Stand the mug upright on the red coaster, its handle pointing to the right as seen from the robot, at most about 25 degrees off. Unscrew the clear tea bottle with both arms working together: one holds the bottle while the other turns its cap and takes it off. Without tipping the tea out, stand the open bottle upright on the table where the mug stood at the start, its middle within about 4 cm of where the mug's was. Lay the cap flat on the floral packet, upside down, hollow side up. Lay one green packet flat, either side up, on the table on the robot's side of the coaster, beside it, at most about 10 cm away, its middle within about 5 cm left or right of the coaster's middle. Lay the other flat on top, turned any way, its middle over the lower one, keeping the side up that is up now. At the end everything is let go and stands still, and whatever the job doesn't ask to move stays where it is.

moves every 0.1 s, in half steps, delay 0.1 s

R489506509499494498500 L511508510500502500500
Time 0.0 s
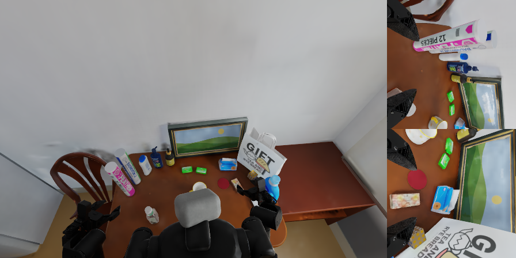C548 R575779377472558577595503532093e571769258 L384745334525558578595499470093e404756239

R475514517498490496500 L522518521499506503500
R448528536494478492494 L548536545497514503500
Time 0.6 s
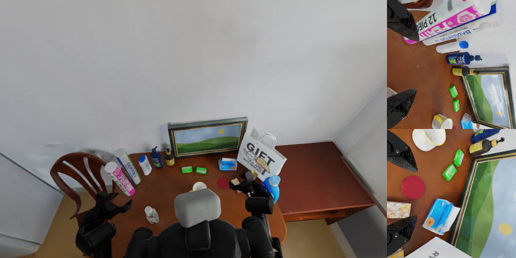C548 R559788388460565564584497555086e584768272 L397756349531561573591503459091e404757242

R405550567491460484500 L590564579496524506500
R405548567491458484494 L590566579495524504500
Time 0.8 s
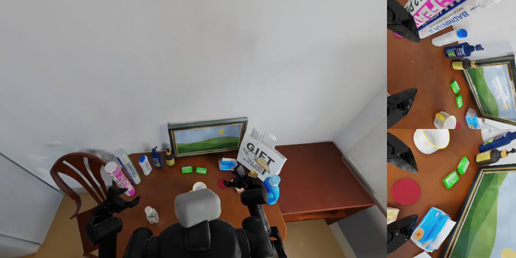C548 R549793395455570556575495566083e588766283 L405763357535562570587505452088e402758246

R407550566489458485495 L590564579495526504500
R409550567488460483494 L588564578496524506500
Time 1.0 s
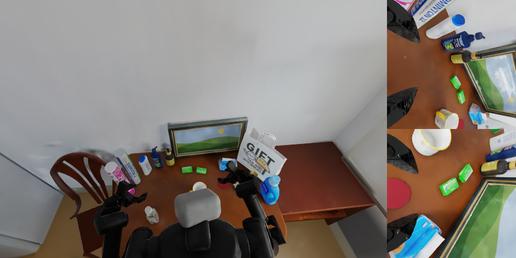C548 R539798401451574546564494577080e589764295 L414769365540564566583506445087e400759252

R411548567490460482495 L586564578497524508500
R417542564493462483500 L588564578496524506495
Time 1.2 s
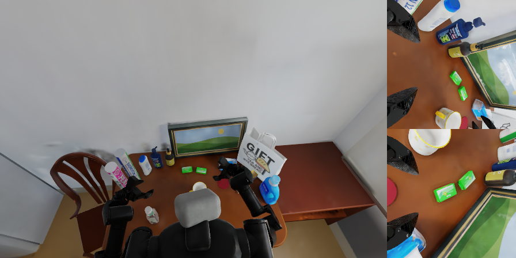C548 R530803408449578536551494586077e587760308 L422776373543566562578507438087e399759259

R423542559492466486500 L586564578496524506495
R446530543493476490500 L586564578497524508495
